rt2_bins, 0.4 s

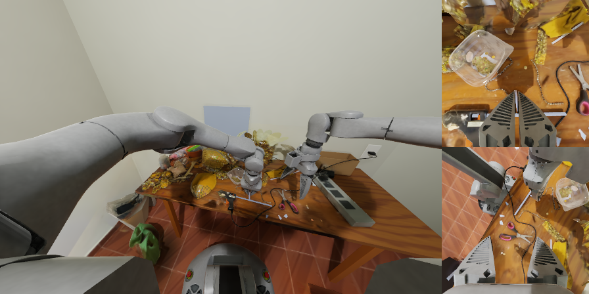R 320 -317 134, -2 10 -99, 96 28 1, 119. L 378 -132 17, 28 -9 -95, -31 -95 0, 6. Base. Camera -122 26 623, 87 2 -50, 1 -100 -1

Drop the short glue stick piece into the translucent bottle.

0 128 128 128 128 128 128 2 124 126 135 128 130 127 253 128 128 128
